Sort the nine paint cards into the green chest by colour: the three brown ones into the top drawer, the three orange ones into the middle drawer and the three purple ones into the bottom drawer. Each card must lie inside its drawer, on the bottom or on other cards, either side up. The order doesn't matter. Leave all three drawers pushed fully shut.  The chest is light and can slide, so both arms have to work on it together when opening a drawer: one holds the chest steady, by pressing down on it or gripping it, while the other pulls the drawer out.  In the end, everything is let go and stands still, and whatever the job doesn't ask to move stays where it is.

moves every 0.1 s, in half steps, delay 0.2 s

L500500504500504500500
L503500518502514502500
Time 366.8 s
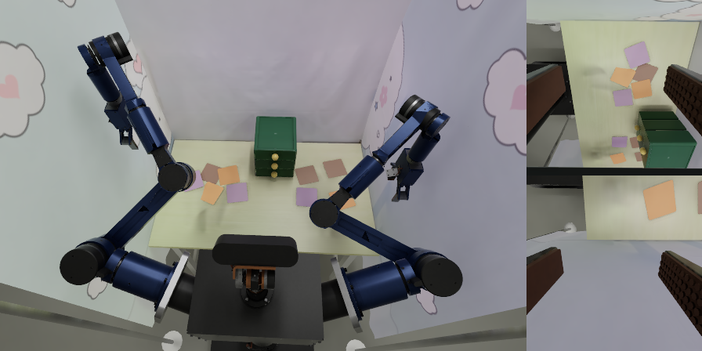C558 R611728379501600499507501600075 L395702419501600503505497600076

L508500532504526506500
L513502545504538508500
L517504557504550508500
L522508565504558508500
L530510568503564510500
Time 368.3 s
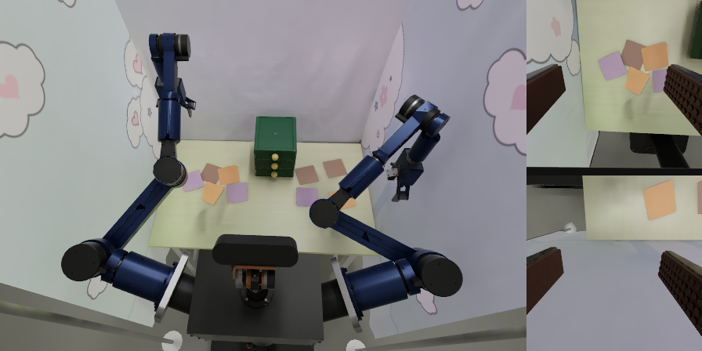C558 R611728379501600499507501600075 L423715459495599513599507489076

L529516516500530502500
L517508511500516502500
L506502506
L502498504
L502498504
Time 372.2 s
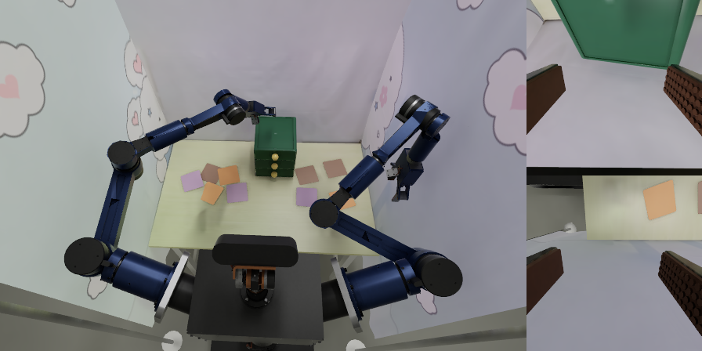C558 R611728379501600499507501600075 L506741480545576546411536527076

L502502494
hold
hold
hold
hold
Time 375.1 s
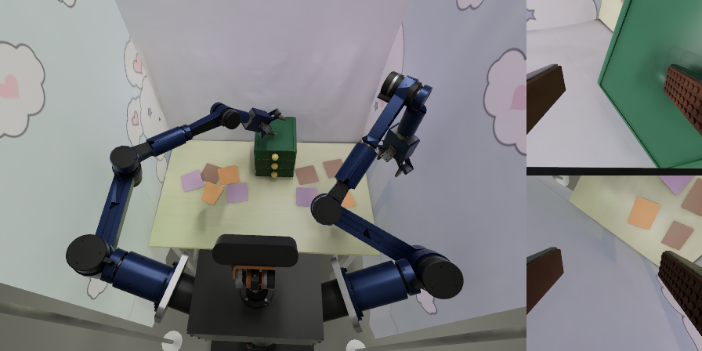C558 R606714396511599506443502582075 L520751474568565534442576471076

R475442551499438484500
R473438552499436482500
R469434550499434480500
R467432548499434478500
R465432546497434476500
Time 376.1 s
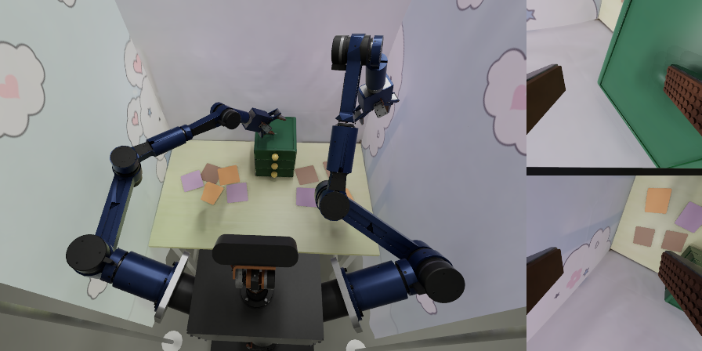C558 R589679422530591527413538470075 L520751474568565534442576471076

R455432525494444468500
R457436520492446468500
R457438516494450470500
R459440512494454470500
R461446510494458470500
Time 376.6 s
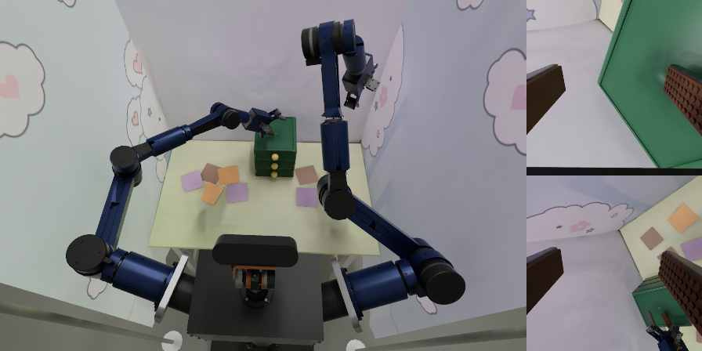C558 R577661429537583541457554428075 L520751474568565534442576471076

R462450508494462472500
R464454504495464474500
R470460504495468476500
R474464501497474478500
R478470501497480482500
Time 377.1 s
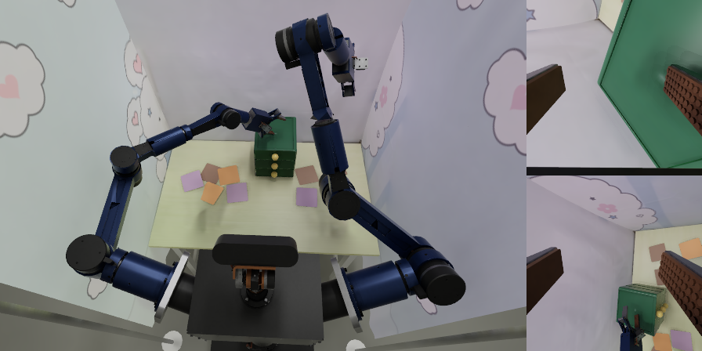C558 R566648431541575552503555417075 L520751474568565534442576471076

R482478499497484486500
R488484499497488490500
R492490500500494494500
R498496500
hold
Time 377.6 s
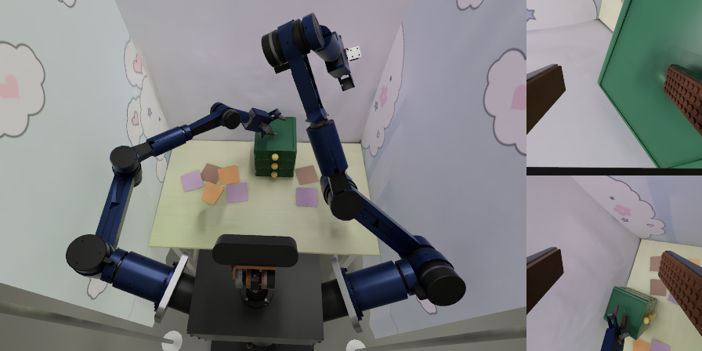C558 R561641431542571557525551418075 L520751474568565534442576471076

hold
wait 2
R496496500498498498500
R486488501496490492500
R476476499495480484500
R464466494493470476500
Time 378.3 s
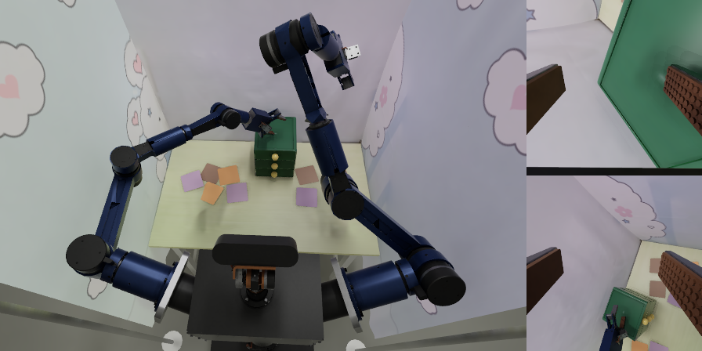C558 R560640431543570557528550418075 L520751474568565534442576471076

R453460491488464469500
R449454487486460463500
R447452481486456459500
R448452473485454453500
R450456467485452449500
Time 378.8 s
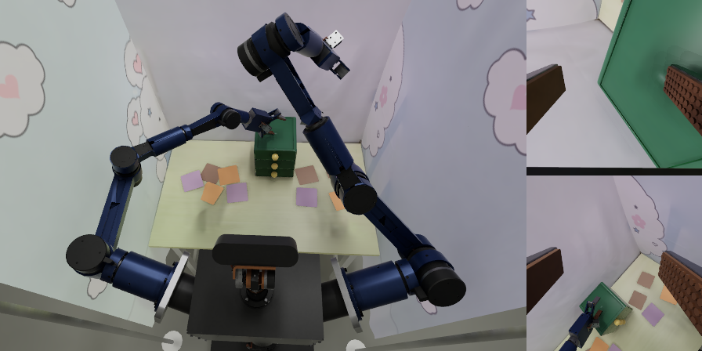C558 R548630429542564564566527430075 L520751474568565534442576471076

R454460463485454449500
R458468458485458447500
R463474456487460447500
R471478456487464449500
R484482459487468453500
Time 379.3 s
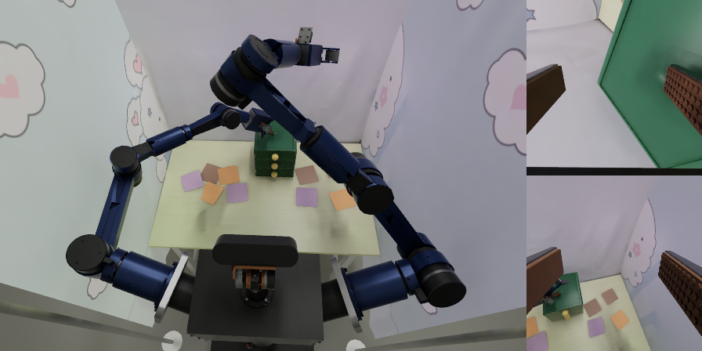C558 R535620419542553573591476466075 L520751474568565534442576471076

R484488463490474459500
R492490470492480464500
R495496478495486474500
R499498488497492486500
R500498496
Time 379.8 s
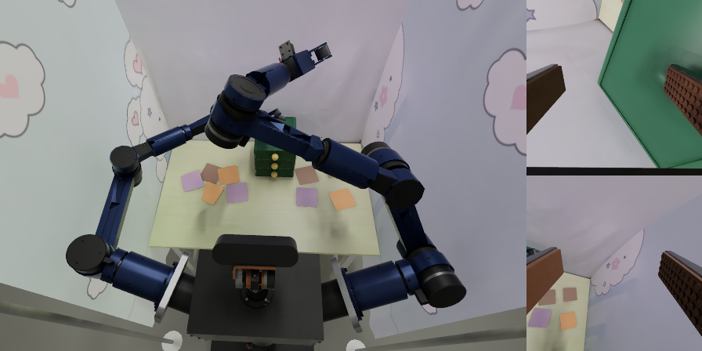C558 R531617409542544579578438493075 L520751474568565534442576471076

hold
hold
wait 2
R497490490502500502500
R496466462510498503500
R492434426518496505500
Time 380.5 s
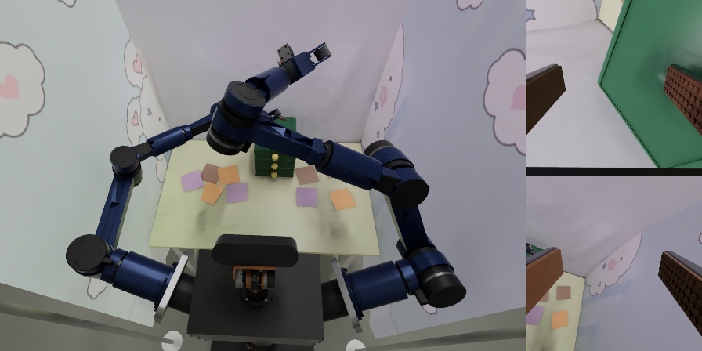C558 R531616408542543580576435495075 L520751474568565534442576471076

R492408390526494507500
R494396358533494508500
R501390330537492510500
R505396307541492512500
R515412295543492512500
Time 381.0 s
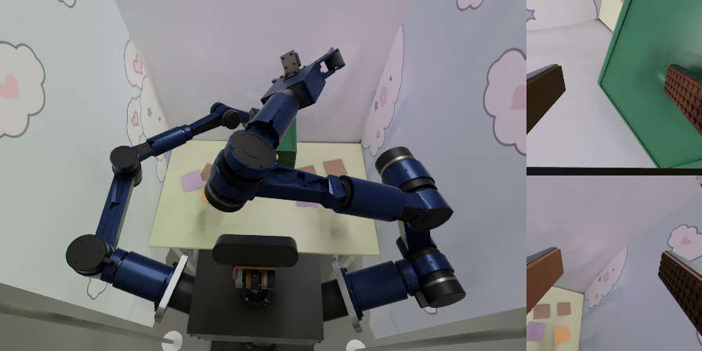C558 R529595380536526590580442485075 L520751474568565534442576471076

R520430291545490514500
R529448296543492514500
R535468308541492512500
R535486330537492510500
R532496362529494508500
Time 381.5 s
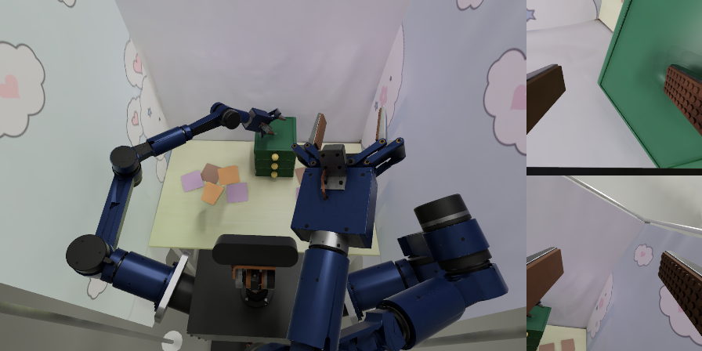C558 R534576325528493596588461472075 L520751474568565534442576471076

R524502398520496507500
R515504441512498503500
R505502480
R502500496
hold
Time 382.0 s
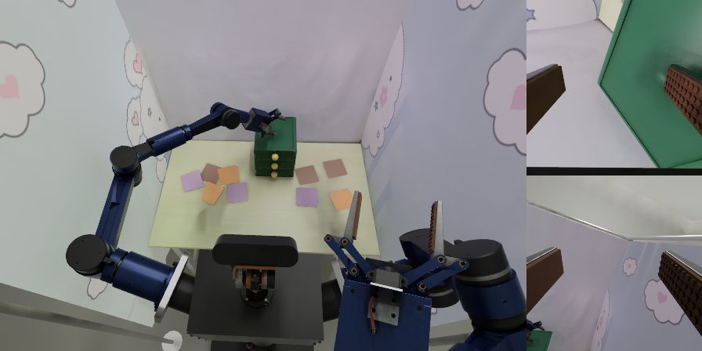C558 R541576298525475594591473469075 L520751474568565534442576471076

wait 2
R498502492502498500500
R490508465508496502500
R480516431516492501500
R468528402524488501500
R465544376530486500500
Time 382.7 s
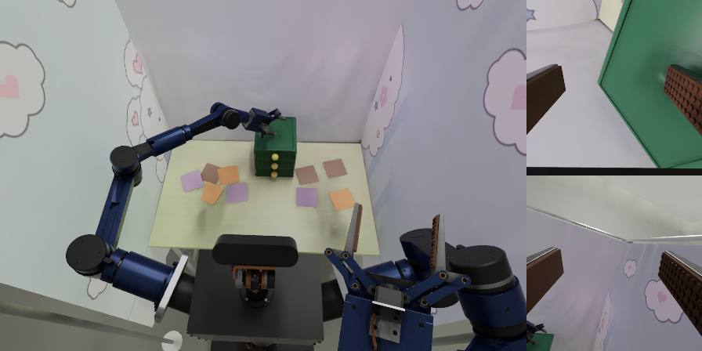C558 R540577292523471593592475470075 L520751474568565534442576471076

R460560360534484500500
R460578352538482500500
R460596350540482500500
R460612356542482502500
R461624368544484502500
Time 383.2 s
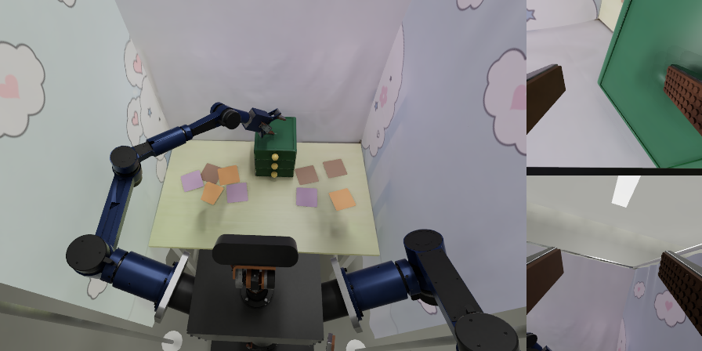C558 R529593257509444582596483478075 L520751474568565534442576471076

R463632384544484502500
R465634406542484502500
R468630424538486502500
R471620444534488502500
R474606459532490502500
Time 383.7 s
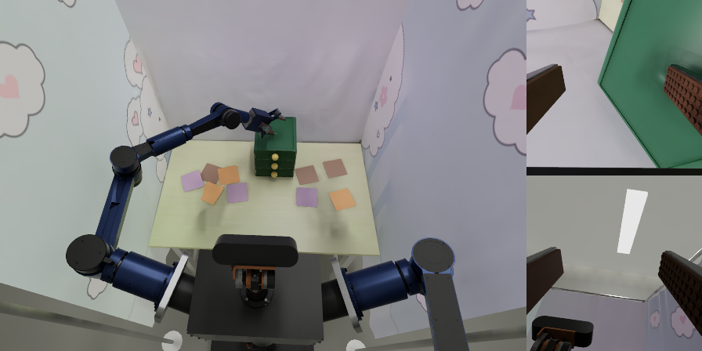C558 R518627226499417555599492489075 L520751474568565534442576471076

R476590473528492502500
R481570483522494503500
R487550491516496501500
R494528496510496501500
R498510498
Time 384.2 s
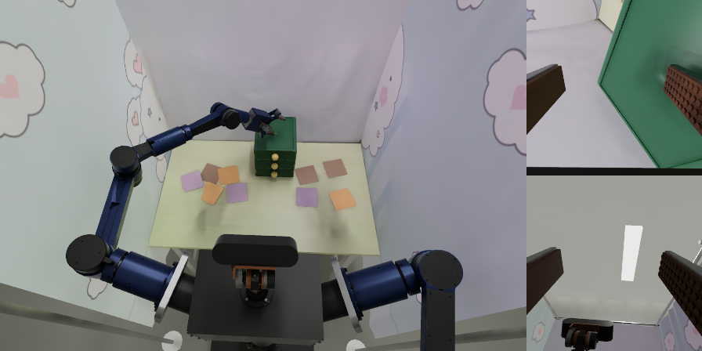C558 R512652218497406533600495496075 L520751474568565534442576471076

hold
hold
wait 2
R506508498500498500500
R520532491500490504500
R535562486500478508500
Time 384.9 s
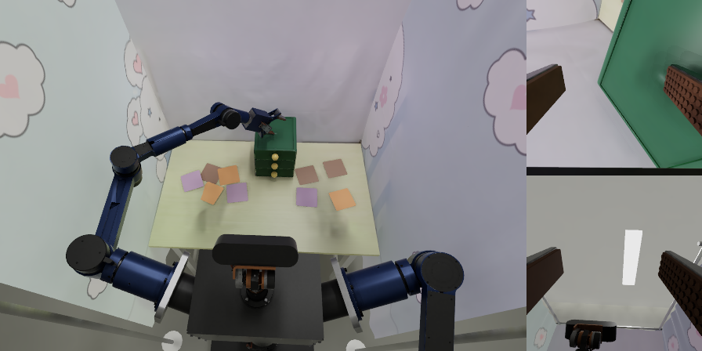C558 R511654218497405530600496498075 L520751474568565534442576471076

R547592485502470508500
R558618491504464508500
R562638501506460508500
R563652515506460508500
R560660533508460506500
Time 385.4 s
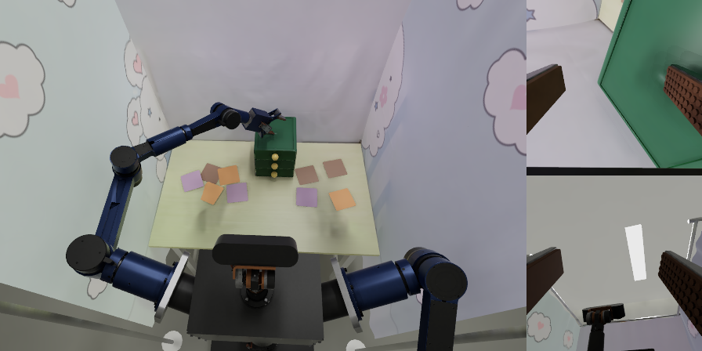C558 R523677216496404528597503524075 L520751474568565534442576471076

R553660551512462501500
R548650565512466499500
R542634574512470497500
R532614576512476497500
R526590571512482499500
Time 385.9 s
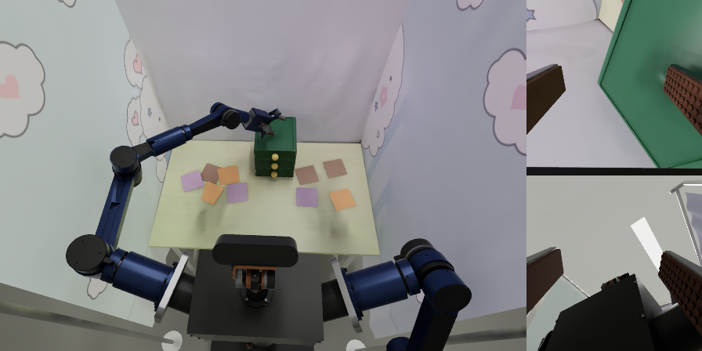C558 R538719229490402518582503557075 L520751474568565534442576471076

R517562555510486499500
R510534534506492500500
R505512512
hold
hold
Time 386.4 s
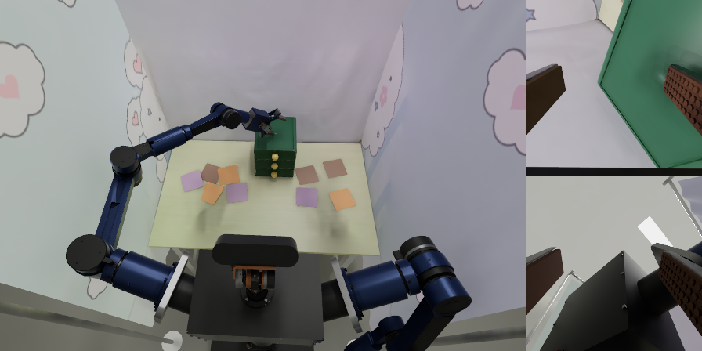C558 R543736243488401509574497567075 L520751474568565534442576471076

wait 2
R507508510504502502500
R522526533517504509500
R536542562527504519500
R543548584534504526500
R541544590536502526500
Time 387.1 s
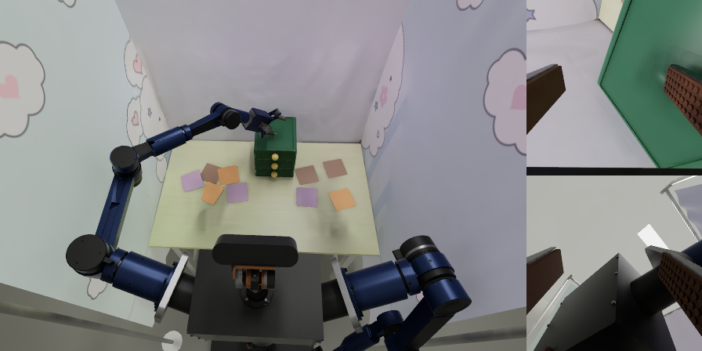C558 R547741249493400501575495566075 L520751474568565534442576471076

R533532580529500522500
R521520555519500515500
R507506522508500506500
R500500504
hold
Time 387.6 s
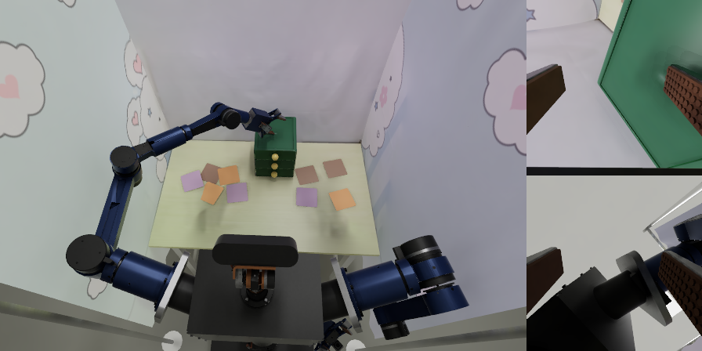C558 R555749267512403477577494563075 L520751474568565534442576471076

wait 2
R504502500502496502500
R512506499508490504500
R522510501519480509500
R534516504529470512500
R545526510539464516500
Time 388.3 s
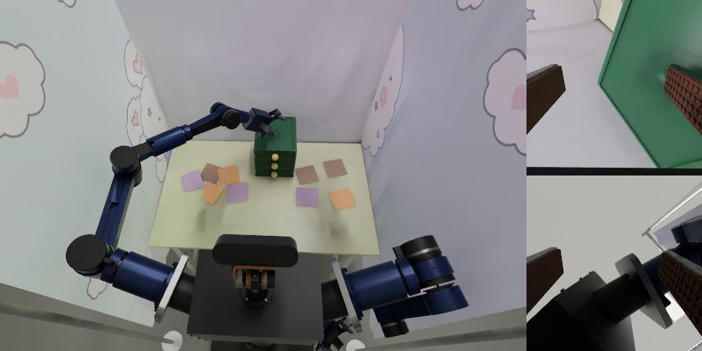C558 R557750267516405473574493567075 L520751474568565534442576471076

R555536517549456517500
R562546531557450519500
R567558546563448521500
R566566564569446520500
R563570587577446520500
